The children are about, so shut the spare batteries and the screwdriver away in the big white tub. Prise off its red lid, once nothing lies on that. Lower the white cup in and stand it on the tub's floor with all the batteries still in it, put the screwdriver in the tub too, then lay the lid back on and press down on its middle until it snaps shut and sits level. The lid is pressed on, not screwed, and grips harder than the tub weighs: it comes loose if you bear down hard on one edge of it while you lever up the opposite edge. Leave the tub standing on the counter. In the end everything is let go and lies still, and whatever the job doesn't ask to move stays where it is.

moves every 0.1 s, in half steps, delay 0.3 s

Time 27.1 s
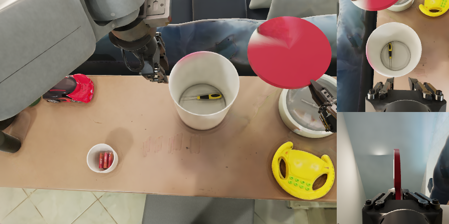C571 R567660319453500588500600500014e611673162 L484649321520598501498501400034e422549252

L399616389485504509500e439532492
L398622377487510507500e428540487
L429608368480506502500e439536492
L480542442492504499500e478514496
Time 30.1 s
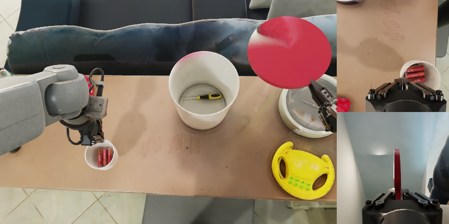C571 R567660319453500588500600500014e611673162 L436691294499599489495489401004e403556249

L568412540506514497497
L568412542506512499497
L568414542508512499497
L568414540508514497497
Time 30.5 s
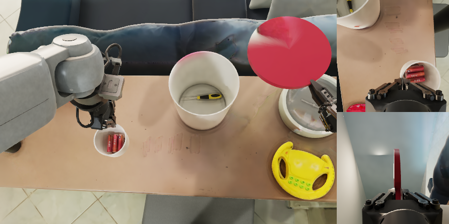C571 R567660319453500588500600500014e611673162 L449674300499600492486492401004e411550245

L557426533506512497497
L549438530506508497497
L528466517e503502506
L511488507e493504507
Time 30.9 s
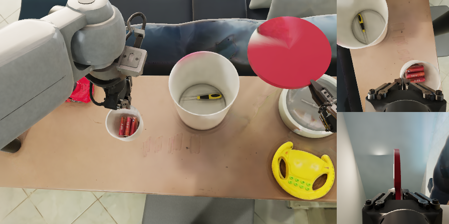C571 R567660319453500588500600500014e611673162 L460660306499600495478494403004e418547243

hold
hold
hold
L511498507500504502497e505502512
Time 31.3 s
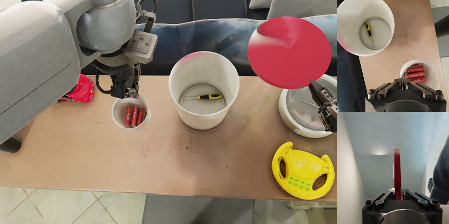C571 R567660319453500588500600500014e611673162 L466652309500600497475497403004e419547244

L535498527502510504497e516508537
L571496552507518505497e530516567
L607496564508526503497e543526590
L637498565510528499497e548538602
L650498558508526495497e548548604
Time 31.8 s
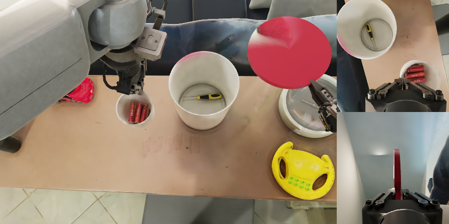C571 R567660319453500588500600500014e611673162 L470652313497600499470498405004e422549249

L644498541505522489497e545552592
L621498529503516488497e535546571
L578498515501508492497e522530544
L535498507e510514517
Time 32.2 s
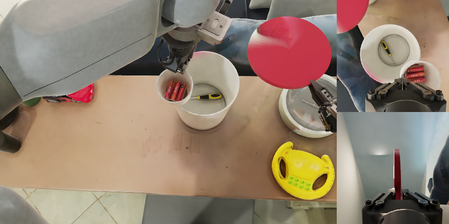C571 R567660319453500588500600500014e611673162 L496652325497600505453503412004e430556268

L508498503
hold
hold
hold
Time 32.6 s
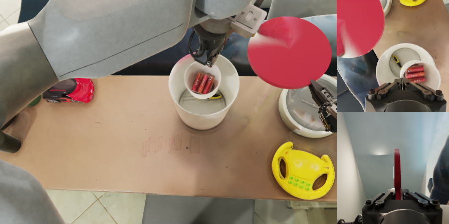C571 R567660319453500588500600500014e611673162 L509652327502600506448506415004e435562277

L503528508e501512514
L506600518496500500497e512542547
L504684518490500505497e526580580
L494734503489500507497e533606593
L494720482489502507497e528604580
L494648474492502505497e519576550
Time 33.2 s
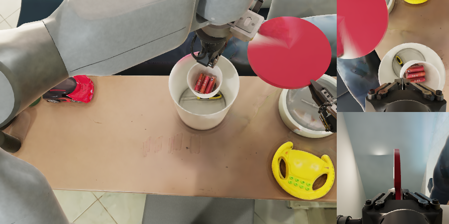C571 R567660319453500588500600500014e611673162 L511659330504600507448508415004e435565280

L498562484e508532519
L499512494
hold
hold
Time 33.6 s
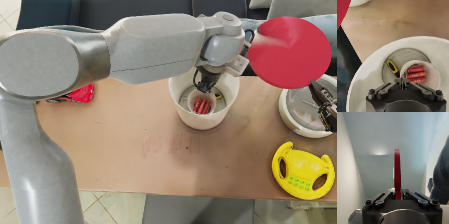C571 R567660319453500588500600500014e611673162 L510700329499600500448500415004e441584296

hold
L498510500
L498522500
L498518498498500500520
L498508498498500502520
L500502500500500500516
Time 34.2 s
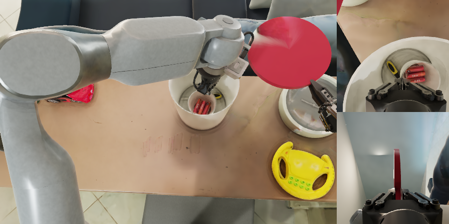C571 R567660319453500588500600500014e611673162 L510701329500600501448500415004e441585296

hold
hold
hold
hold
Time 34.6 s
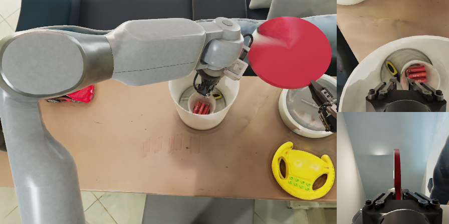C571 R567660319453500588500600500014e611673162 L510704329499600500448500415023e441586297

L500474500
L500448500
L500410502502500500496
L496392498
L494380499502500498489
L492382497500500498491
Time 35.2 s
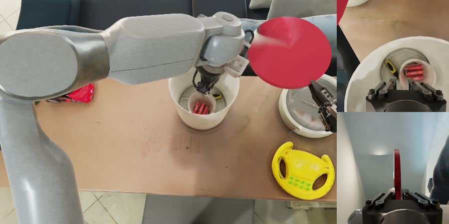C571 R567660319453500588500600500014e611673162 L509697329499600500448499415023e440582295

L492382497502500498490
L492382499502500498494
L494400499502500500491
L496420502502500498495
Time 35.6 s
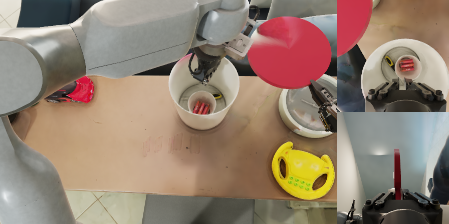C571 R567660319453500588500600500014e611673162 L507674327499600499448498415011e436572287

L500456500
L502484502e507486485
Le509490489
L498498504
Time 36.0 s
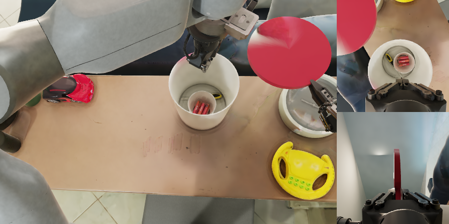C571 R567660319453500588500600500014e611673162 L505657327499600499448499415000e434565280

hold
hold
hold
R482504498500496500490e499508506
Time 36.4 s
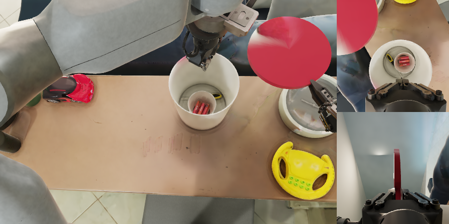C571 R567660319453500588500600500014e611674162 L506656327500600499448499415000e434563279

R433512494498484502490e494528521
R372518486496472502490e486552542
R327508478498464502490e480568560
R314494467502460502490e479568570
R336484463506462499490e480558568
R391482472506474499490e487538549
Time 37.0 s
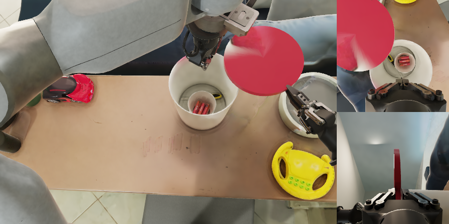C571 R550665318441503581501600497014e610679167 L506656327499600500448499415000e435563279

R453484488504490502490e492518525
R488492497
hold
hold
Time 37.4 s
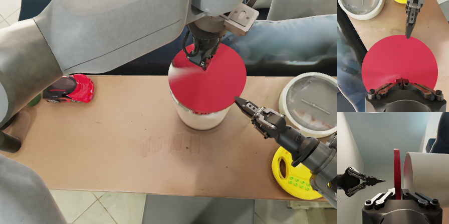C571 R523664312426502567502600498014e607688178 L506656327500600500448499415000e435563279

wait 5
R500510500498500498490 L500506500
R500522502495500494490 L500514500
R500530502493500493490e526474502 L500524498
R502530500493500493490e532468501 L498532496
R502524498495498494514 L497532494e506502503
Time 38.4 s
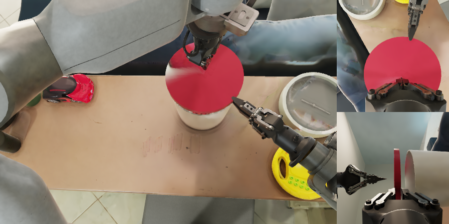C571 R522664312425502566502600499014e607689179 L506656327500600500448500415000e435563279

R502512498498500498507 L498532496e508502503
R506506497500500500507 L496526496
R506506495e524470494 L498522496
R511506493e529462489 L498522496
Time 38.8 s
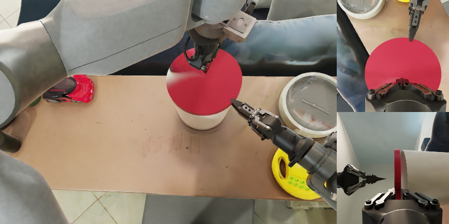C571 R522667312425507566505600496018e611685179 L506661327500600500448500415000e435564280

R513514487 L498522496
R513508489 L498520496
R511504491 L498516496
R509504491e519468490 L498512496
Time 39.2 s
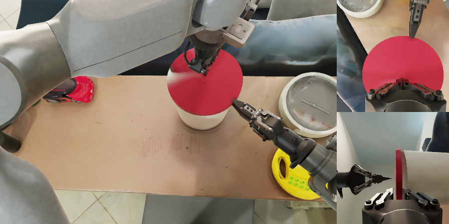C571 R523667311425506566504600497022e613681177 L506665327500600500448500415000e436565281

R507504493e523464492 L498512498
R505510493 L498512498
R506506495 L496512496
R504504496 L496514496
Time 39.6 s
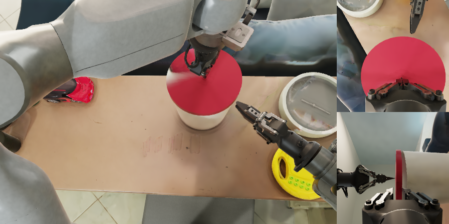C571 R525667309425505566504600497022e615678175 L506667327500600500448500415000e436566282

R502504498e518476502 L493514495
R500504498498500498505e520472504 L493514495
R498508496 L493516493498500504500
R498506496 L493516493
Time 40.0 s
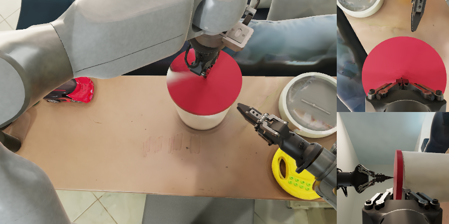C571 R526667309426506566505600496022e617675174 L506667327500600500448501415000e436566282

L493518493
Re516478504 L491518493
Re518474504 L491518493
R500504500 L493514493496500502500
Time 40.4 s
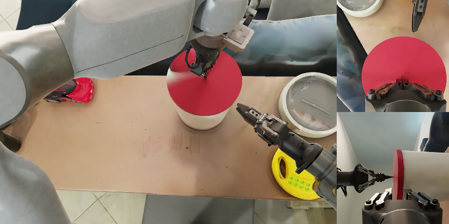C571 R525668308425507566505600495026e618673174 L506668327500600501448501415000e436566282

L493514493
R504490498 L495498494498500502514
R508480495 L495480494500500500508
R509468491502500500509e513472493 L498458496500500500515
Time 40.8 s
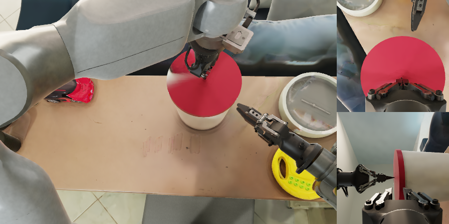C571 R526668308425507566506600495026e620670174 L506669327499600500448500415000e436566282

R509464489502500500509e513470493 L500442500500500500509
R509466489500500500511 L505440506500500498515
R509468491500500500506 L505444506500500498510
R505480493 L502468504502500500506
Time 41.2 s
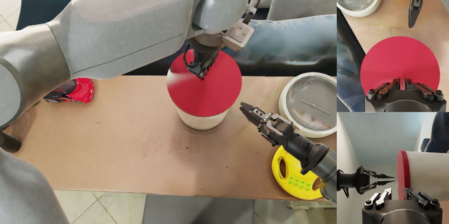C571 R527664307426507566505600495031e621667173 L505664326499600500448499415012e436564280

R502492498 L502490502
L502500498
hold
hold
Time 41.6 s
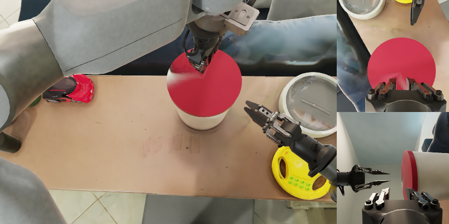C571 R529659306426507566505600495039e622665172 L506655327499600500448500415024e436562277

hold
hold
hold
hold
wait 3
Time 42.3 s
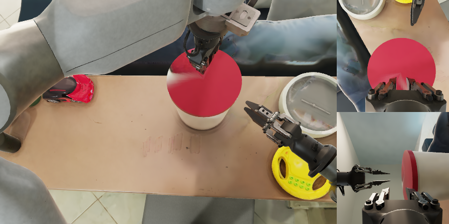C571 R529659306426507566505600495039e622665172 L506655327499600500448500415024e436562277

hold
hold
hold
hold
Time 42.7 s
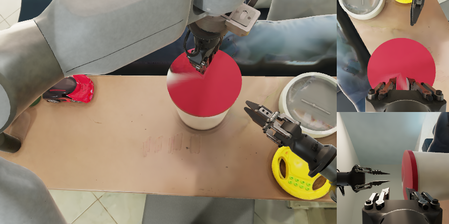C571 R529659306426507566505600495039e622665172 L506655327499600500448500415024e436562277

hold
hold
hold
hold
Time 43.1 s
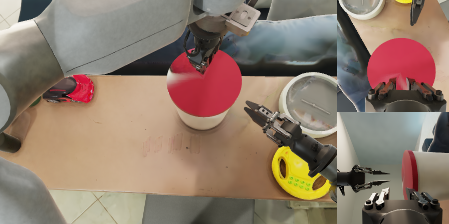C571 R529659306426507566505600495039e622665172 L506655327499600500448500415024e436562277

done
